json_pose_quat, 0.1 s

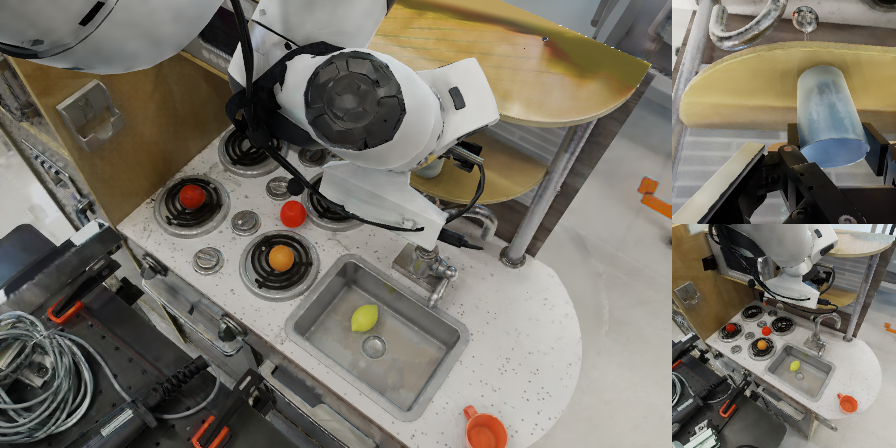R 709 -123 302, 62 12 -78, -18 98 1, 48. Camera 269 -331 849, 42 34 -84, 64 -77 0
{"arm": {"position": [0.709, -0.123, 0.302], "rotation": [0.333, -0.085, 0.939, 0.034], "gripper": 0.048}}

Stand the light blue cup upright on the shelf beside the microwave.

{"arm": {"position": [0.710, -0.123, 0.304], "rotation": [0.335, -0.088, 0.938, 0.031], "gripper": 0.008}}
